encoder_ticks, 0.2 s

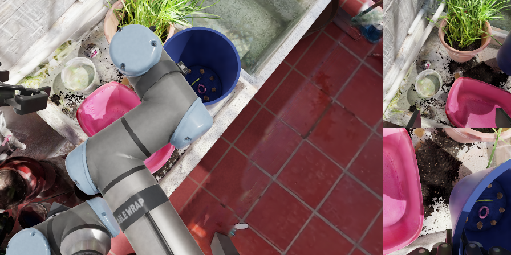R joints -34 -109 -78 -82 83 -7, 492 126 253, 11 -6 -99, 88 -46 13, 11. L joints -44 -52 -111 -86 70 43, 371 364 411, 48 0 -88, -1 -100 0, 88. Camera 319 1 960, 15 6 -99, 36 -93 0
1658,806,1162,1113,2992,1971,11,1548,1456,780,1073,2839,2533,88

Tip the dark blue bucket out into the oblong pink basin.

1654,807,1165,1109,2993,1974,0,1548,1456,780,1073,2839,2533,88
